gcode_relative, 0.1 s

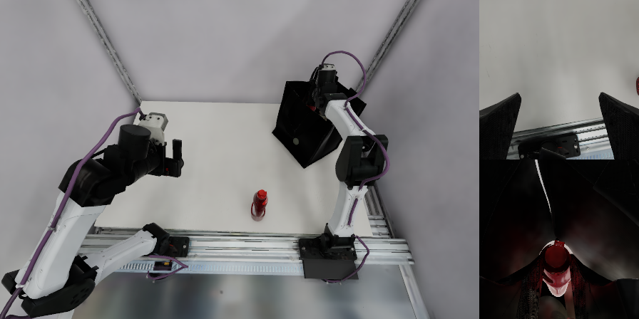R 590 -299 200, 84 -14 -53, -17 -99 -1, 29. L 199 235 323, 76 -13 -63, -18 -98 -1, 86. Camera -119 11 855, 51 1 -86, 2 -100 0

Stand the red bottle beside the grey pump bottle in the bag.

T1 G91 G1 X1.1 Y0.1 Z-0.3 A-0.2 B-1.0 C0.5 S0.0
